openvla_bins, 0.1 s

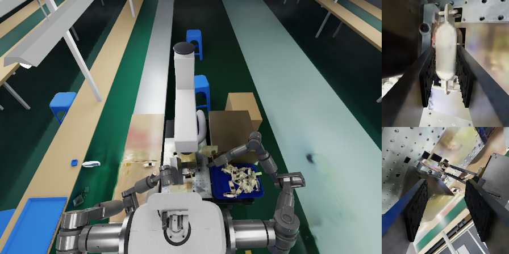R 123 235 1158, -66 46 59, -59 16 -79, 37. L -48 319 1274, 30 31 90, 12 93 -36, 19. Camera 1262, 0 -63 -78

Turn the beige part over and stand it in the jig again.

128 128 128 128 128 128 102 130 127 131 134 123 131 44
